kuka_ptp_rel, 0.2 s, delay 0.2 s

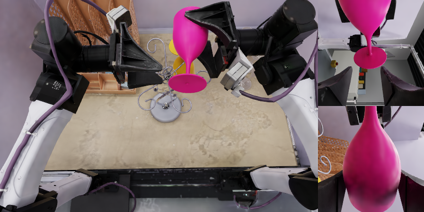R joints 17 90 92 2 -75 -82, 354 -35 471, -3 100 2, 6 -2 100, 79. L joints -18 83 86 -2 70 -91, 257 39 473, 2 -100 1, 0 1 100, 47. Camera 74 32 801, 31 1 -95, -2 -100 -1

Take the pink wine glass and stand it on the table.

R: PTP_REL {A1 0.91, A2 0.84, A3 1.22, A4 -0.24, A5 0.71, A6 -0.96}
R: GRIP(37.2)
L: PTP_REL {A1 0.01, A2 0.48, A3 0.69, A4 -0.38, A5 0.32, A6 0.38}
L: GRIP(45.6)
